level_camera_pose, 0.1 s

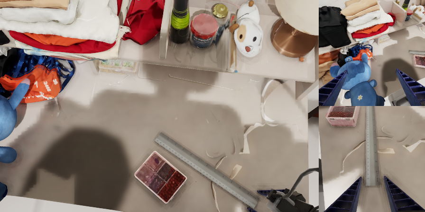R 243 860 44, -58 70 41, 57 0 82, 49. L -401 539 153, 40 58 71, 87 -2 -48, 103. Camera 882, 0 94 33, 100 0 0
R561715261442570541557500582049 L400635288540558571587498452103

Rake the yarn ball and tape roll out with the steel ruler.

R561717261442570541557500582049
